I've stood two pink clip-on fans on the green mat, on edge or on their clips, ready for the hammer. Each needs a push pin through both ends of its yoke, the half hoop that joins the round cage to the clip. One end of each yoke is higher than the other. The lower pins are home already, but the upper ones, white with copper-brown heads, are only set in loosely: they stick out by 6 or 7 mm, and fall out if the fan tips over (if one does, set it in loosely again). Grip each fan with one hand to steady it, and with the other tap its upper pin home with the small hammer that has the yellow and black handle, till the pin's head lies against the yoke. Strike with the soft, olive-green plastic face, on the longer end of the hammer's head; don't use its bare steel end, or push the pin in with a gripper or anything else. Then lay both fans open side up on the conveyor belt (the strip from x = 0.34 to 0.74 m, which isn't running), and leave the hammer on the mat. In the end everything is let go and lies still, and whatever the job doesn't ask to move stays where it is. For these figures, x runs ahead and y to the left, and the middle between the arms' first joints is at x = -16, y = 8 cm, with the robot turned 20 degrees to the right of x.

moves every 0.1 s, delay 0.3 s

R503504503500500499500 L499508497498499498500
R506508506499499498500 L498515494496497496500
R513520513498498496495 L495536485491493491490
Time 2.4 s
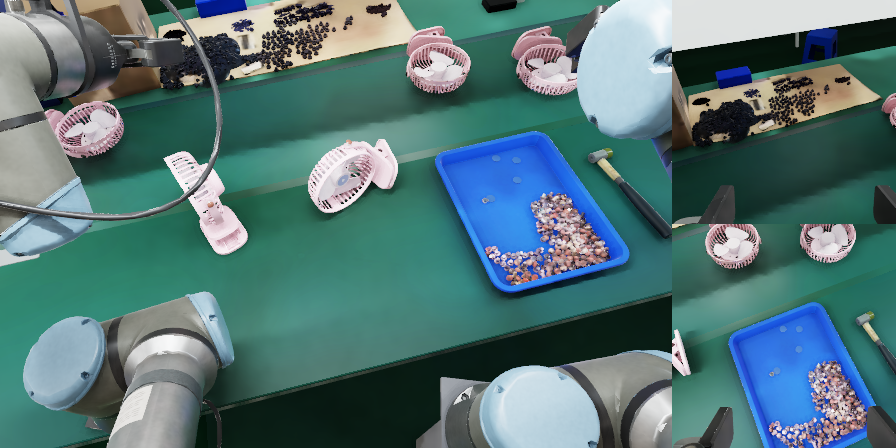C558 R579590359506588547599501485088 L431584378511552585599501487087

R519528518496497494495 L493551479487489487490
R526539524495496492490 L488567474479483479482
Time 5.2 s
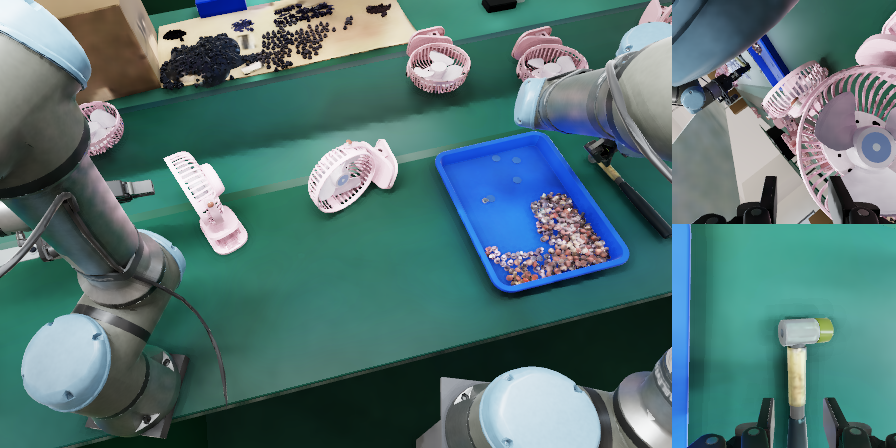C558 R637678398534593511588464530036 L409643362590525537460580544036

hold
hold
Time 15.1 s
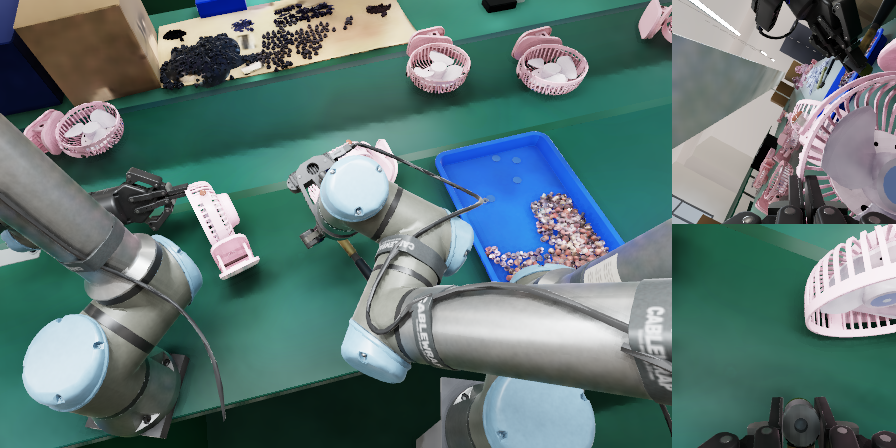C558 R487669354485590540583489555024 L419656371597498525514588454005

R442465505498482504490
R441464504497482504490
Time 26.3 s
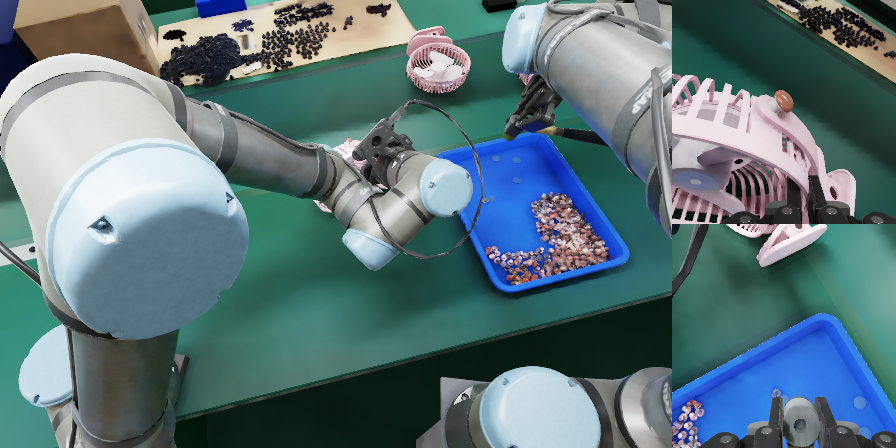C558 R571644389467594509525500597024 L507665396470559575572462558007

R436499499507482509490 L497498483500528500493
R432499499507481510490 L496499482500529500493
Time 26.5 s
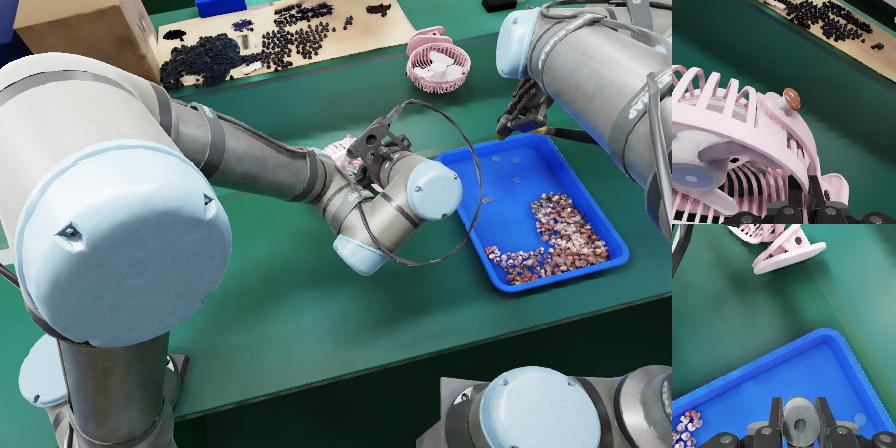C558 R565644389463593509520498598024 L507664394478559578577462551007

R433499499507481510490 L496499482500529500493
R433499499506481510490 L496498482500529500493
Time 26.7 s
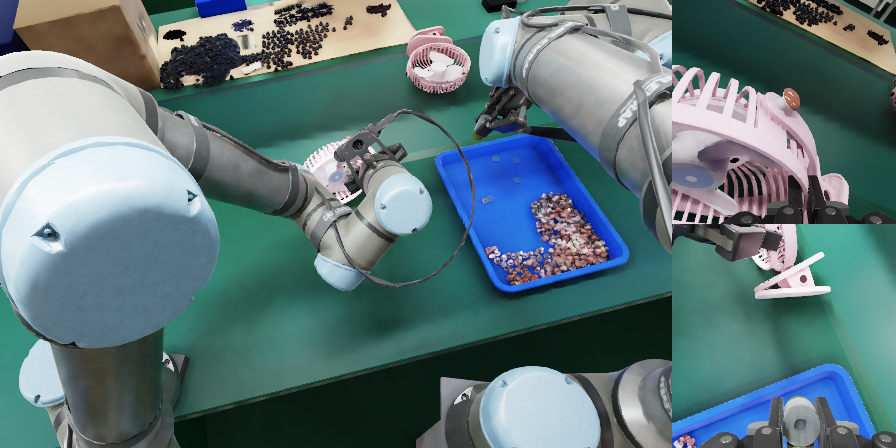C558 R554643389457590508509495599024 L506664391491559581585462537007

R433500499506481509490 L497498482500529499493
R440501497505485507490 L497499482501528499493
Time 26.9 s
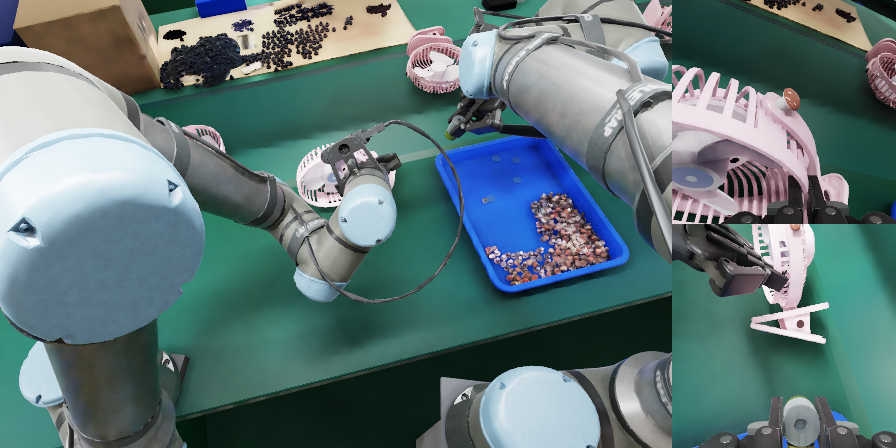C558 R542643389451587507498491600024 L506664388506559581590462520007

R448502495504489505490 L497500483501527500493
R457503492501495503490 L498505487501519500493
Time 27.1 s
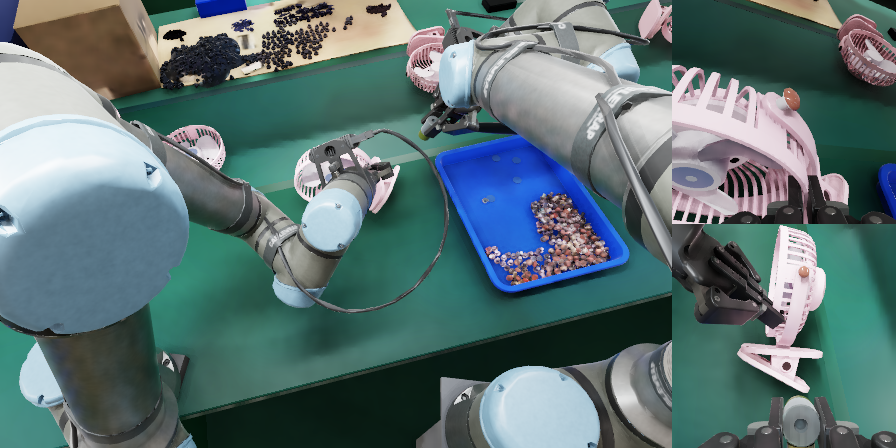C558 R530642389445583504487486598024 L505664384521559578592462504007

R460503492500497502490 L498509492500512500493
R470503493 L500508497500505500493
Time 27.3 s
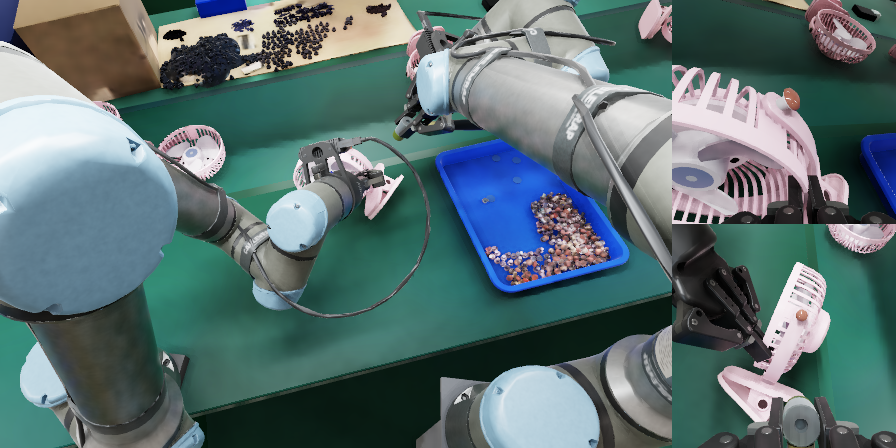C558 R521642389441581502479482596024 L505664382532559574592461491007

R477503494 L499506498
R489503496 L500503498
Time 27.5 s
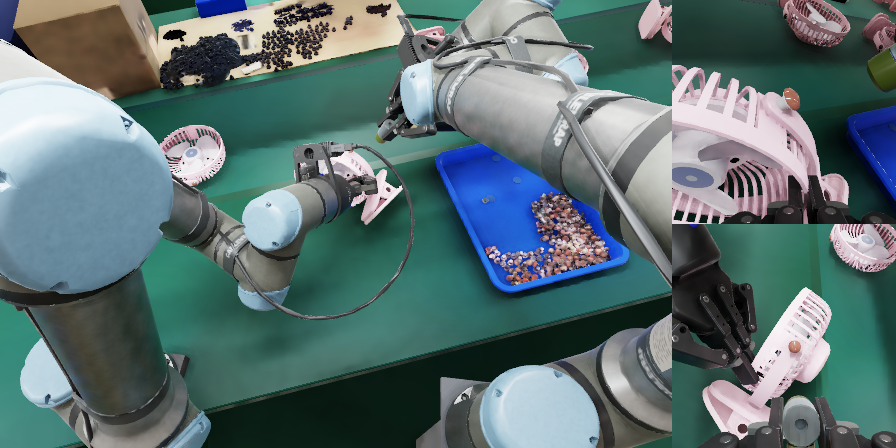C558 R513642388439580501475480595024 L504664379543558569590462477007

R495502498 L500502498
L500502498
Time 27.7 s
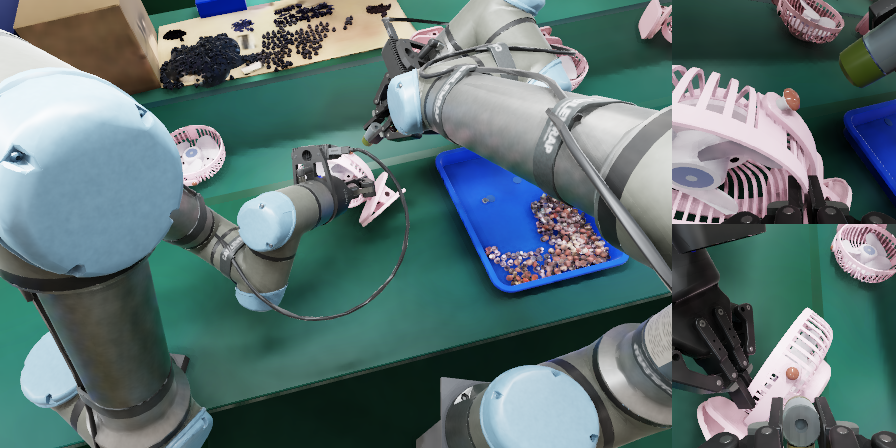C558 R506642387439579500475480595024 L504665379546558568588462473007

L500502499
L500502499
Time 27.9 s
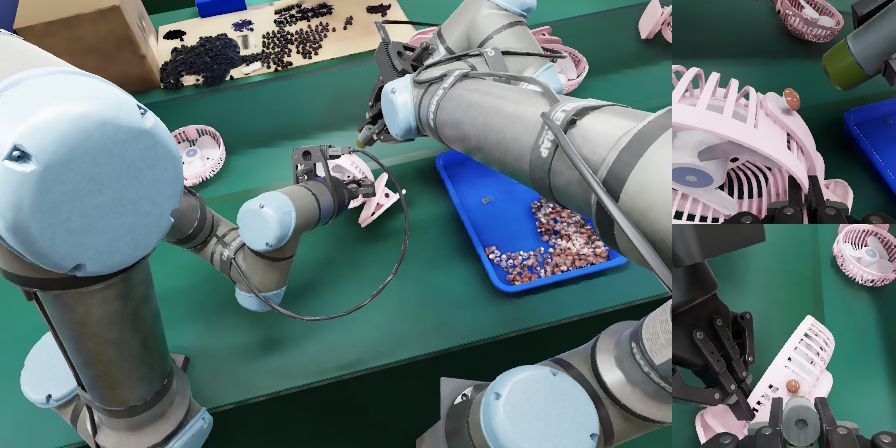C558 R504643386439579500475480595024 L504666379546558568588462473007

L501502499
L501502498
L500502498
L500502498
L500502499
L500502499
L500502499
R499500500 L499502499499500499493
R498500500 L498503499499500497493
R495501501 L497503499498500496493
R494500502499499501490 L497504500498500496493
R494500502 L497503499498500497493
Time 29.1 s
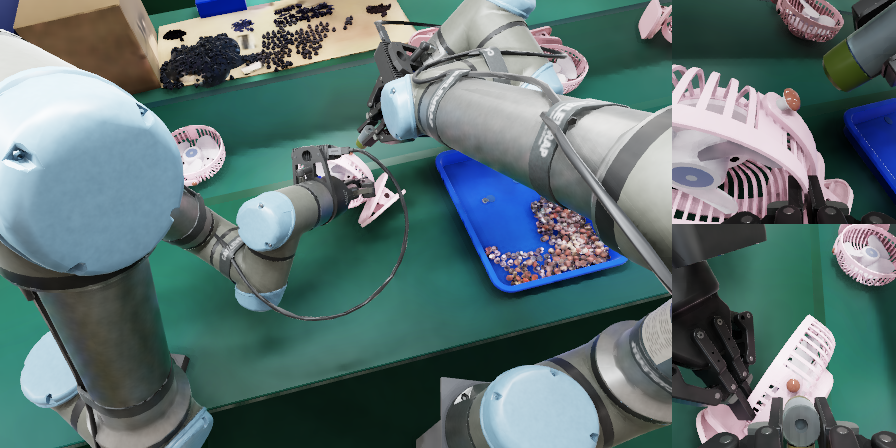C558 R504643386439579500475481595024 L504666379546558567588461473007

R496500501 L498503499
L499503498
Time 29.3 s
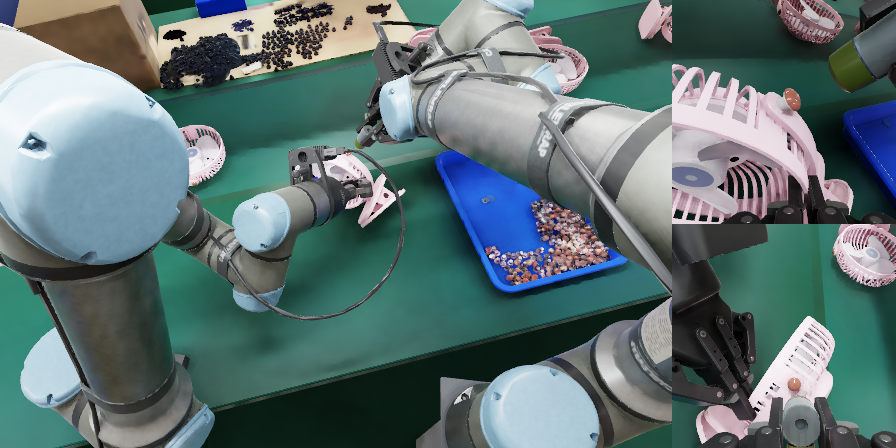C558 R503643386439579500475481595024 L503666379547557567587459473007

L500502499
L500502499
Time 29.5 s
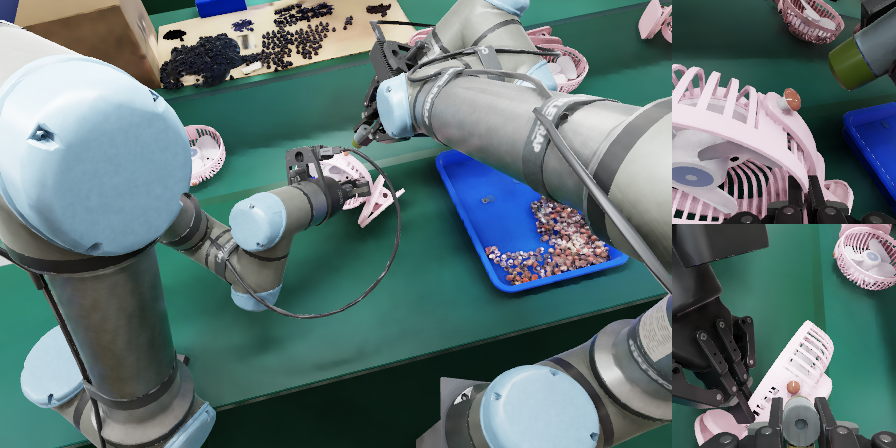C558 R502643386438579499474481595024 L502666379548557567586457474007

L500502499
L500502499
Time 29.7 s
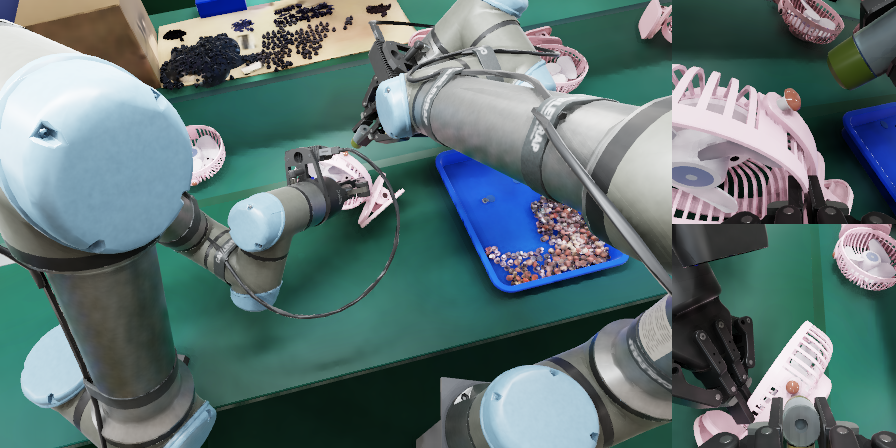C558 R501643387438579499474481595024 L502666379549556567586456474007

L500502499
L500502499
L500502499
R500495495 L500502499
R500490491 L500502499
R500488490 L500502499
R499490493 L500502499
R488512500 L500502499
